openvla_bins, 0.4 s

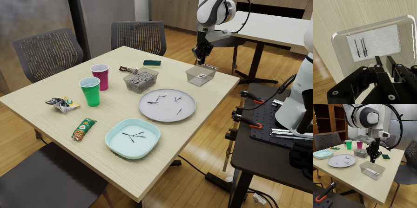R 239 -224 1138, 1 81 58, -83 33 -44, 16. Camera 583, -1 -82 -58

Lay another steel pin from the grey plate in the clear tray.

109 157 98 128 158 149 45
